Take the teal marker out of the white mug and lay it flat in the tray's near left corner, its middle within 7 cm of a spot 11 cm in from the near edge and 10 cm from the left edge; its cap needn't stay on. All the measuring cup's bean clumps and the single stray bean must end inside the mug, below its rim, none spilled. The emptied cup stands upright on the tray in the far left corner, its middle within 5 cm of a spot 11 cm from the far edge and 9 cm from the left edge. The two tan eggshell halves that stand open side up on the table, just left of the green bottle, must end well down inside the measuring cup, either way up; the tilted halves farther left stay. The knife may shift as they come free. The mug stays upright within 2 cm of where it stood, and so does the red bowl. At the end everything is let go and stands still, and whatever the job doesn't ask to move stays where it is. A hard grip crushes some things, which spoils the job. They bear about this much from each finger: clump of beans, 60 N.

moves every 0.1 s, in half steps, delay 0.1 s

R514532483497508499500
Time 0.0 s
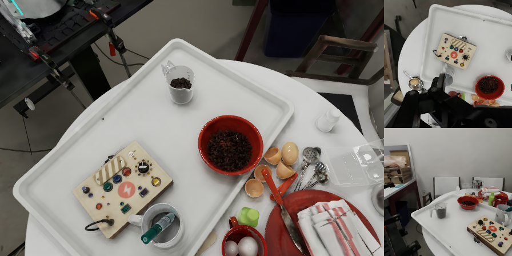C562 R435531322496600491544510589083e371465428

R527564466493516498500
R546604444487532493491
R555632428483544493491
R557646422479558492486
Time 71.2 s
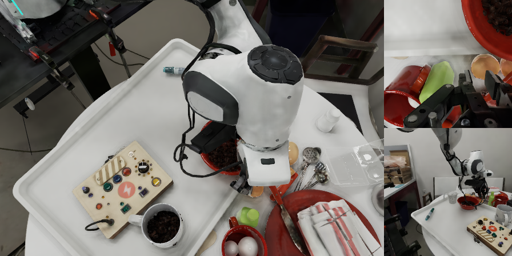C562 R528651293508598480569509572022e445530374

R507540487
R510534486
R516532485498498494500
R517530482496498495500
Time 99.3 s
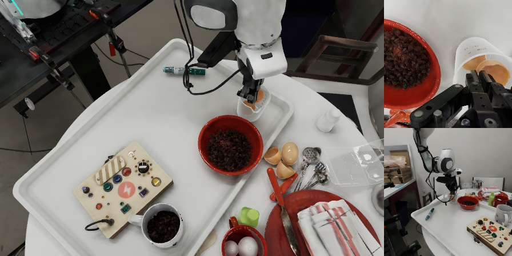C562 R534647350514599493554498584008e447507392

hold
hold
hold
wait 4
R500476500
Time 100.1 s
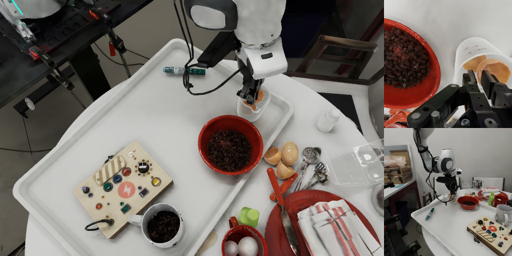C562 R534647350514599493554498584012e447506392

R500452500
R496422501501500502508
R489402504503502501508
R469390509503502503530
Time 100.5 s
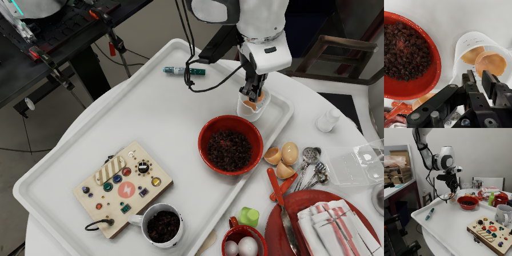C562 R535641350515599492553499585017e445503393

R448388514503500503524
R415394522503500503538
R387400529503500501529
R384416532503502501521
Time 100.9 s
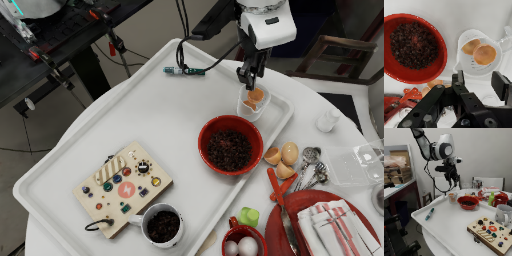C562 R529625350515599492553499585043e437491396

R392426531503502501513
R428450524
R459470517
R482488510
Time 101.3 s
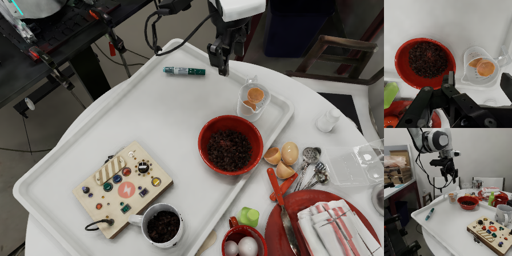C562 R515615353513599492554499584061e426480401

R495498504
R503500501
R508500498
R510498497
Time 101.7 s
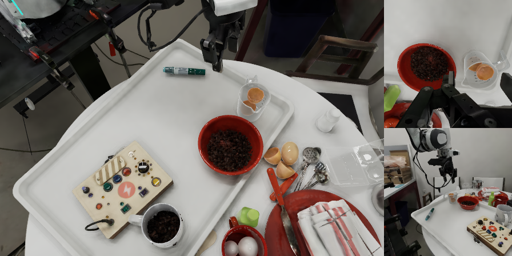C562 R513614354513599493554499584061e423479402

R510498497
R508498498
R508498498
R508498498
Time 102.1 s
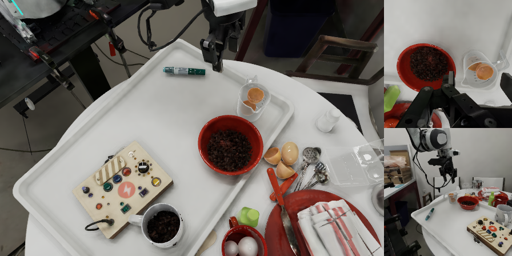C562 R513614354513599493554498584061e423479402

R508500498
R506500498
R504502499
hold
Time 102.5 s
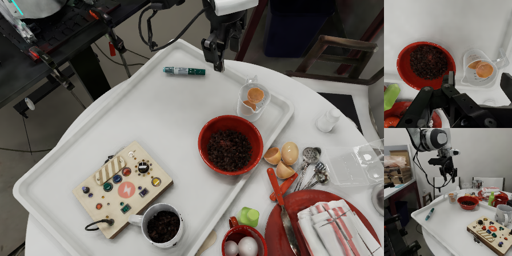C562 R514614354514599493554498584061e423479402

hold
hold
hold
hold
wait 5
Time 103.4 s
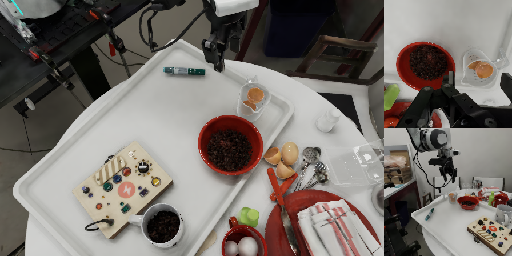C562 R514614354514599493554498584061e424479401

hold
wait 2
R522522497500500500486
R546546494500500500486
R581572490500500500463
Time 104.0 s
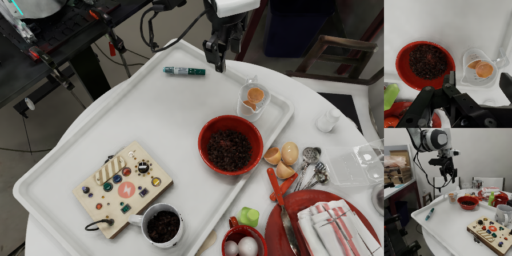C562 R515615354514599493554498584054e425480401

R607590486500500500472
R605606486500502500471
R595614488498502501477
R566610490498504501486
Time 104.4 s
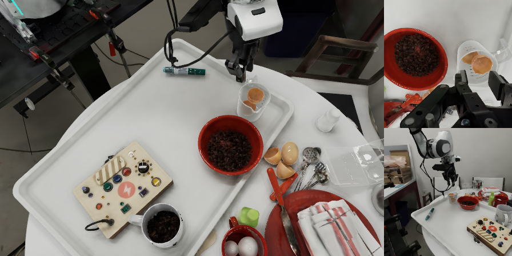C562 R526626353514599494552498585027e435490397

R546600492498504501495
R527566492
R519532492
R513508496
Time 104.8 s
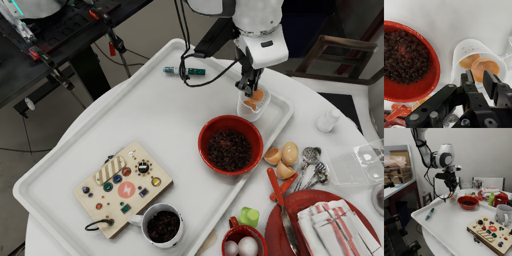C562 R532641352514599495552497585017e444501393

R510494497
R506492498
R503494501
R499496503
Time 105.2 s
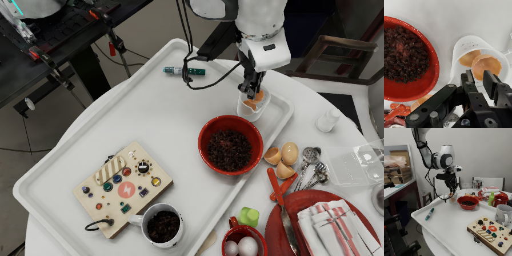C562 R534641351514599494553497585017e445503393

R496498501
R496498499
R495498497
R495498497
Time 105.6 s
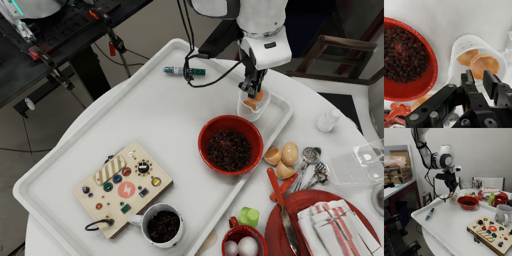C562 R534641352514599494554498584017e445503394

R495498497
R496498499
R496498501
R496498501
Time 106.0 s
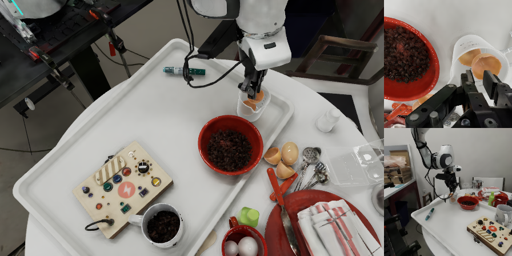C562 R534641351514599493554498584017e445503394

R496498501
R496498501
R496498501
R496498501
R496498501
R496498501
R496498501
R497500503
R497500503
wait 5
R500510500
R500520500
R502520499
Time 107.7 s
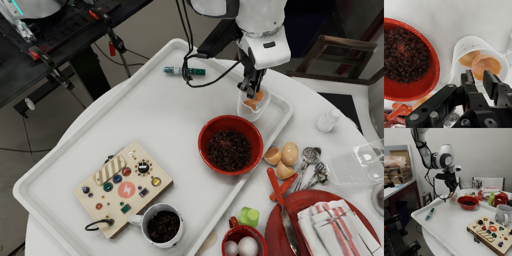C562 R533641352514599493554498584017e445502394

R504526499
R508530498
R509534495
R511538495
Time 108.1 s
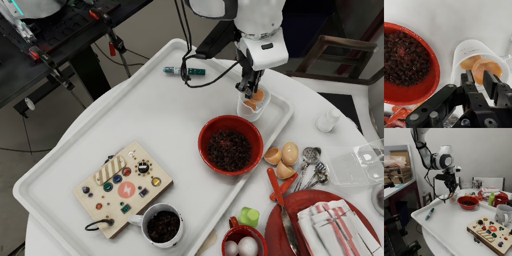C562 R532642352513599494554499584017e445503394

R513538494
R517538493
R520532490498500494500
R524526489498500492500
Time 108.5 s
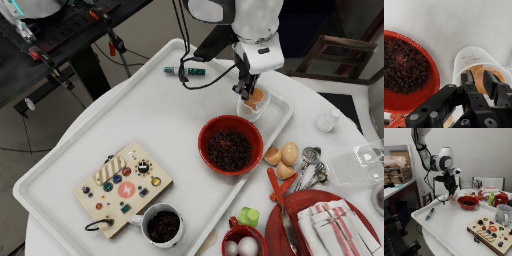C562 R530646353511599494554499584017e446504394

R526522488498500492500
R526518488498500492500
R526516488498500494500
R526516488498500494500
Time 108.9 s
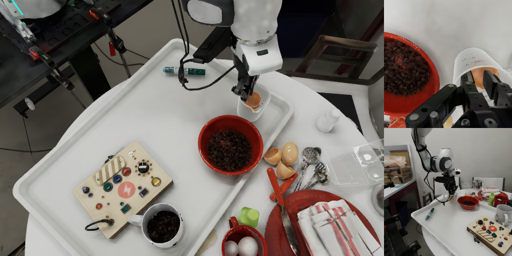C562 R530646353511599494554499584017e446505393

R522516489
R516514491
R511510495
R506502498
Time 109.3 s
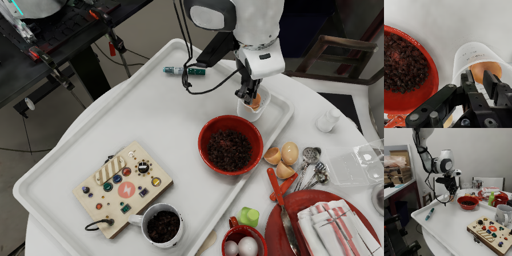C562 R533649351513599493554499584017e447507393

hold
R499494503
R497494503
R495496504
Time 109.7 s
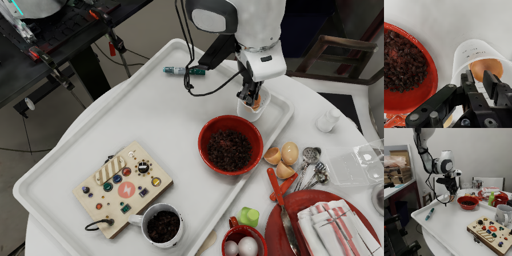C562 R534649351514599493554498584017e448508392

R495496504
R494496502
R494496502
R494496502
R494496502
R494496502
R494496502
R495496504
R495498504
R495498504
R495500504
R496500501
hold
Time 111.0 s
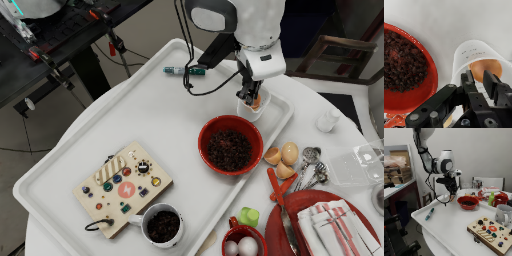C562 R534649351514599493554498584017e448508392

hold
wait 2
R500476500
R500450500
R496422501500500500507
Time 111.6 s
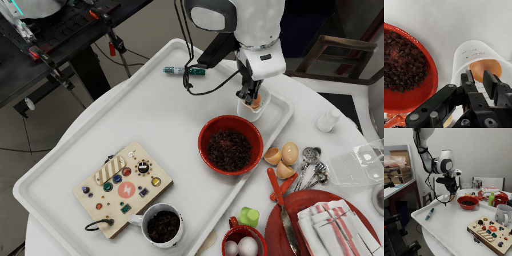C562 R534648351514599493554498584017e447506393

R492402502500500500507
R471392509500500500527
R452390513500500500521
R416396520501500502534
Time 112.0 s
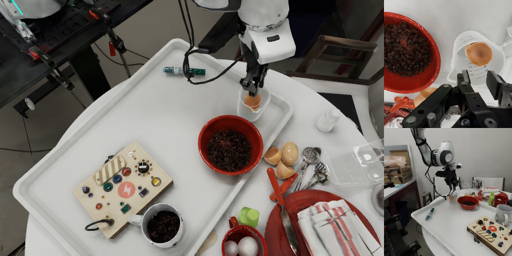C562 R534634351515599493553498585031e442498395

R390402524501502502525
R386416525501502502517
R392426523500502500509
R426450517
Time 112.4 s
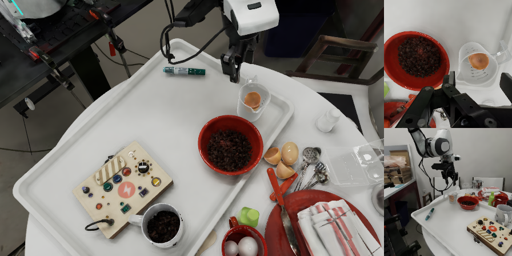C562 R521621353514599493554498584060e431485399

R457470509
R484488503
hold
R506502494
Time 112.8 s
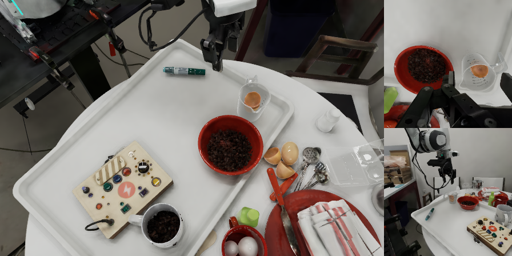C562 R513616356513599493554499584061e424479402

R510500493
R510500493
R508502493
R507502496
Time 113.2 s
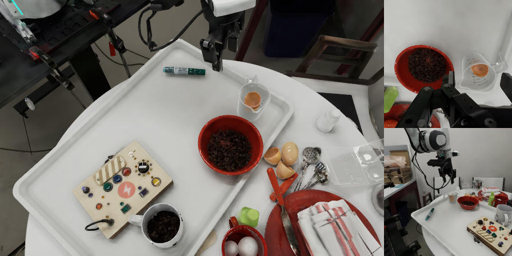C562 R513616355514599493554498584061e424479402

R506504498
R506504500
R504504501
R504504501
R504502501
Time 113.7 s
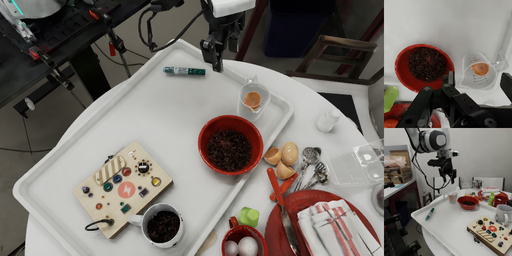C562 R513616355514599493554498584061e424479402

R504502499
R504500499
R503500497
R503500497
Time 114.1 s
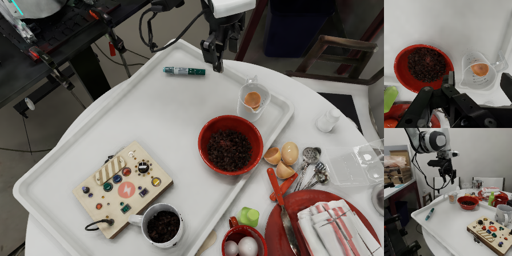C562 R513616355514599493554498584061e424479402

hold
hold
hold
hold
